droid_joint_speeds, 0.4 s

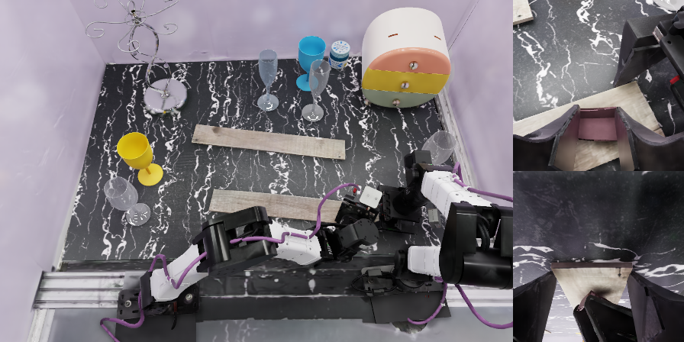R joints -11 73 30 -47 -10 91, 172 -275 12, 3 15 -99, -98 20 0, 69. L joints -82 131 78 27 -46 -20, 188 -228 34, 79 -52 -32, -54 -84 2, 36. Camera -174 47 962, 47 -1 -88, -8 -100 -3

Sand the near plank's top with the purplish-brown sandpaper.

[0.00, 0.00, -0.01, 0.01, 0.00, 0.00, 0.45, 0.01, -0.10, -0.20, 0.02, -0.25, 0.18, 1.00]
